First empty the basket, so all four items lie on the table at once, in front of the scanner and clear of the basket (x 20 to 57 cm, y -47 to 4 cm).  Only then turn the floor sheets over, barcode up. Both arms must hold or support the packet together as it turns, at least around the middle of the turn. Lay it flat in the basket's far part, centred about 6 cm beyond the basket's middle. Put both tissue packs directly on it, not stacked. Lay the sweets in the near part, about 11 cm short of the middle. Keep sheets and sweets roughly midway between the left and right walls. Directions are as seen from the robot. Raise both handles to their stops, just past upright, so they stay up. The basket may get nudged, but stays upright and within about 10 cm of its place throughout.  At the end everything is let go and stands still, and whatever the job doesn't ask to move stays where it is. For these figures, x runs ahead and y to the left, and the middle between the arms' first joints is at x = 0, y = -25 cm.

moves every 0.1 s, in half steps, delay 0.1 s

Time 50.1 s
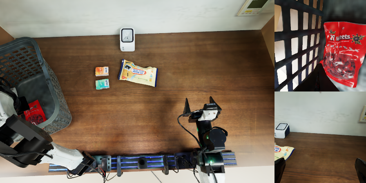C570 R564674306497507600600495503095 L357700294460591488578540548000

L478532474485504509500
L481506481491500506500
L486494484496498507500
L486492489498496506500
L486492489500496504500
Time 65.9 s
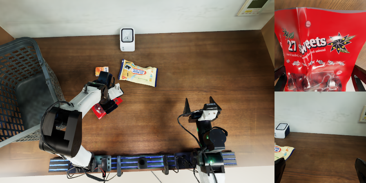C570 R564674306497507600600495503095 L458719314497600509561509422089

L500524493492498497508
L502518494495498497505
L500512496
L500508496
L500506496
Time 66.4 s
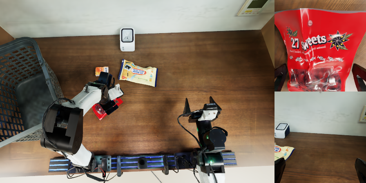C570 R564674306497507600600495503095 L458721314499600507562506422095

hold
hold
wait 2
L500482500
L500464500
R485508509494500513500 L501430503501498498500
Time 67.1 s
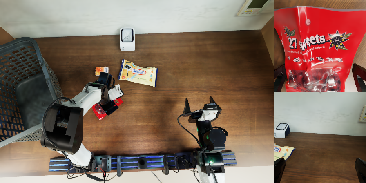C570 R564674306497507600600495503095 L457722311498600503562504422095

R470514517487502528500 L505394518509496494500
R453530529477506547491 L515366536519474467500
R451532536473516561491 L523356543524454444500
R449530539472524570480 L529358533520440427496
R448524541474530576484 L542358524516436418500
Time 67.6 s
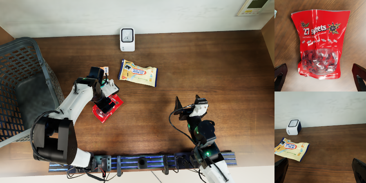C570 R551680310488519598598516509083 L457706311512599504573494431095

R442522544476536579478 L551354520514436414493
R435522547478538580485 L554346520512436410495
R430524548481540583478 L553342517509438407494
R424524549483540584485 L550338515508438405500
R417526549484540585487 L544340509504440403495
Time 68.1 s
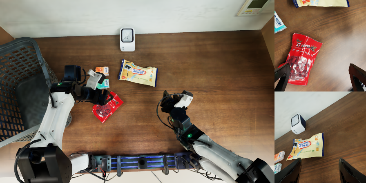C570 R535690318490536593583555488046 L462683315553581526583456466085

R411526550486540586493 L541348495496444401500
R405530549487538584500 L533356485487450397500
R404534548487538584500 L524358480480454393500
R406532547488536580500 L513360475475460390500
R410530545487536577500 L508366469469466388500
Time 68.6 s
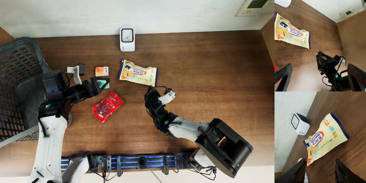C570 R512701329488545589540584463036 L466652320574530560549414483081

R430522536491530563500 L503392469462476396500
R448518526492526550500 L498416473458482405500
R474512512495518530500 L497456482457490433500
R487504506499512516500 L498482489466494457500
R496500502500508507500 L496490495481496478500
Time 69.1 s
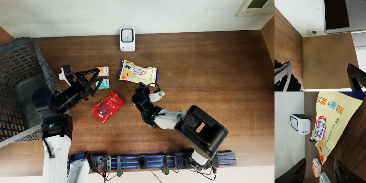C570 R503704334486546588510589455036 L466636316574502567506400497081

R498500503501506503500 L498488496492496490500
R498500503 L499486494
R498500503 L499486494
L499486494
L499490497
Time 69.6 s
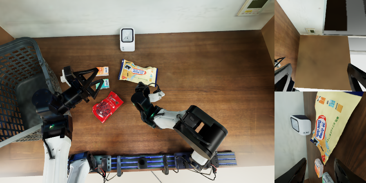C570 R502704334487546588506589455036 L466636316574501567499400504081

L497494501
L499494502
L499494502
L500494500
L500494500
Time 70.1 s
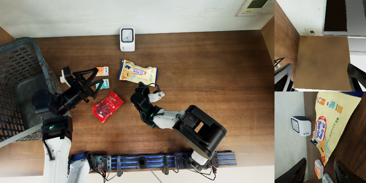C570 R502704334488545588506589455036 L466636316574502568498400504081

L500494500
R494520506 L500494500
R488540511501498498500 L500494500
R490556515 L500494500
R495558518 L500494500
R499548521 L500496500
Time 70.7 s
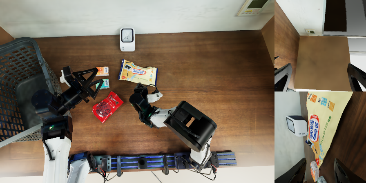C570 R501711336488546588506589455036 L466635316574501568498400504081

R499540523
R499526523
R502518527
R500506533
R497502538
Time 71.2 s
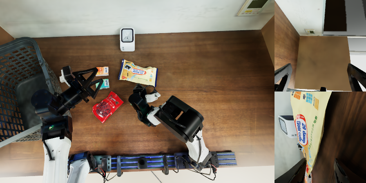C570 R500719339489545588507589455036 L466635316574501568499400503081

R497498543
R497500546
R498502544
R499504539498494496500
R500504533498494496500
